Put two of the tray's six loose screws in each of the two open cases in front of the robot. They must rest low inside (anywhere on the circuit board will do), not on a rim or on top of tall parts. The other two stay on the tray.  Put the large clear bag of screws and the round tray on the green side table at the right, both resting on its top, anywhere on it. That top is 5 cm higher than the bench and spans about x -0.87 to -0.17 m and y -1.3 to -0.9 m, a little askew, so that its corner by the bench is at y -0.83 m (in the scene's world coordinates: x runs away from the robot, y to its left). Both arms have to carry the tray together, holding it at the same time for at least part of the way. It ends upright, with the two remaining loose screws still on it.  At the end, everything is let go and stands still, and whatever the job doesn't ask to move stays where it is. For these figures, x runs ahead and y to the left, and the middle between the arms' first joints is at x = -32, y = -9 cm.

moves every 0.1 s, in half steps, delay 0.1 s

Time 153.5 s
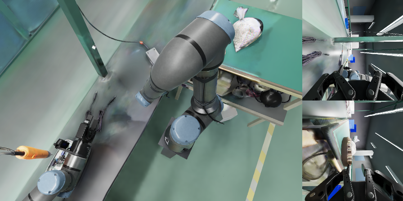C571 R579738395584500554500400500044 L439714311531500595500400500087

hold
R503500503
R505500506
R507500510
R508500514
R508500517
R508502520
R508502523
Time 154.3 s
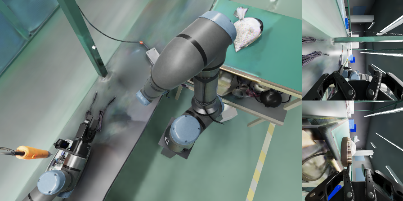C571 R580738396584500554500400500044 L439714311531500595500400500087

R509502524
R509502524
R509500524
R506500519
R505500514
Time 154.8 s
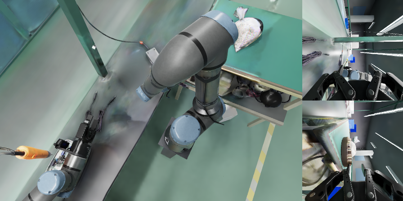C571 R581738399584500554500400500044 L439714311531500595500400500087

R497484494
R489466477
R482432457
R477404440
R474394437500500500540
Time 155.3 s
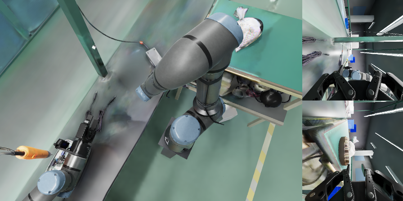C571 R581735398584500554500400500044 L439714311531500595500400500087

R477394437500500500540
R483422453500500500540
R490448469500500500540
R495472483500500500530
R497486491500500500515
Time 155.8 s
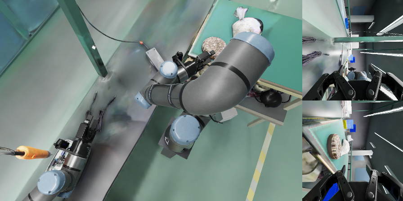C571 R577722390584500554500400500072 L439714311531500595500400500087

R499494496
hold
hold
hold
hold
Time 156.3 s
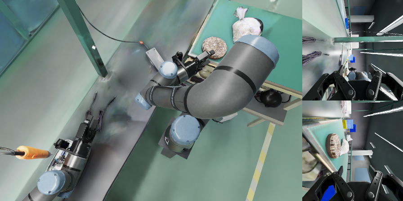C571 R577720389584500554500400500087 L439714311531500595500400500087

hold
hold
hold
hold
hold
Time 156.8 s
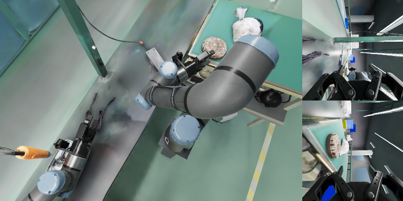C571 R577720389584500554500400500087 L439714311531500595500400500087

hold
hold
hold
hold
hold
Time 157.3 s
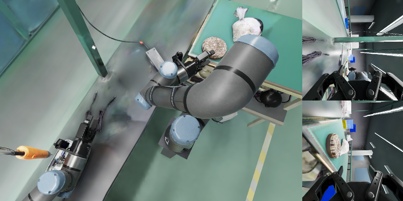C571 R577720389584500554500400500087 L439714311531500595500400500087

done
